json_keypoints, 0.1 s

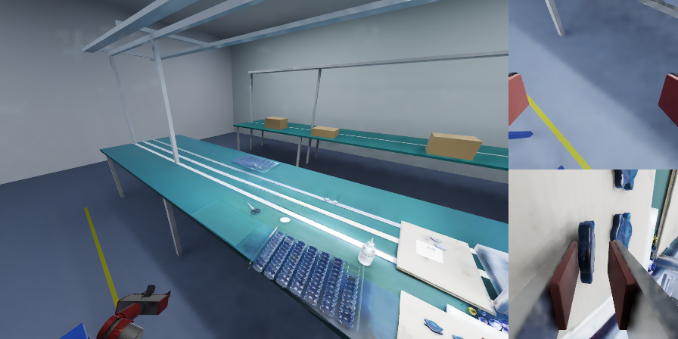R 303 -606 41, 54 -47 -70, 53 -46 71, 20. L 561 437 -110, 72 3 -69, 2 -100 -3, 92. Base. Camera 82 0 727, 91 1 -41, 1 -100 1
{"right": {"points": [238.4, -550.3, 124.8, 292.7, -597.0, 26.5, 314.0, -615.5, 55.3]}, "left": {"points": [474.3, 433.2, -27.0, 562.3, 381.1, -111.2, 560.4, 492.7, -108.1]}, "base": [0.0, 0.0, 0.000]}

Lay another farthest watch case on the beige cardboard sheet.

{"right": {"points": [235.3, -547.8, 128.2, 287.8, -592.9, 27.4, 312.6, -614.6, 61.0]}, "left": {"points": [474.4, 433.0, -27.1, 562.4, 380.9, -111.1, 560.5, 492.4, -108.1]}}
